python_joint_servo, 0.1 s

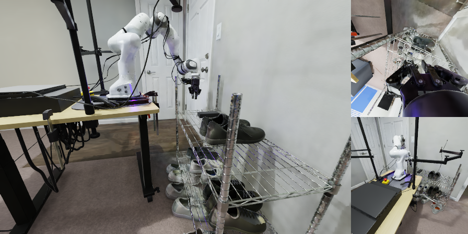R joints 37 47 -29 -109 8 136 87, 546 23 -20, -21 -34 -92, 95 14 -27, 30. Camera -47 -1039 217, 34 88 -33, 93 -36 -1
arm.servo_j([0.644, 0.828, -0.502, -1.905, 0.140, 2.374, 1.512])
arm.gripper.move(0.030)

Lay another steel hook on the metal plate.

arm.servo_j([0.800, 1.097, -0.577, -1.678, 0.141, 2.366, 1.928])
